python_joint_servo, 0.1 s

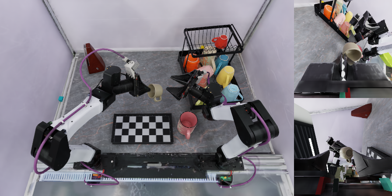R joints 17 91 28 70 -38 102, 314 -68 242, 56 82 11, -5 17 -98, 86. L joints -27 74 50 0 31 -17, 293 46 230, 46 -82 -34, -67 -57 48, 7. Camera -171 20 942, 50 3 -87, 1 -100 -3
right.servo_j([0.301, 1.584, 0.483, 1.226, -0.661, 1.782])
right.gripper.move(0.086)
left.servo_j([-0.479, 1.291, 0.877, 0.007, 0.548, -0.304])
left.gripper.move(0.007)

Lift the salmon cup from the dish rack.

right.servo_j([0.246, 1.538, 0.526, 0.971, -0.628, 1.509])
right.gripper.move(0.087)
left.servo_j([-0.467, 1.238, 0.970, -0.410, 0.455, -0.146])
left.gripper.move(0.000)
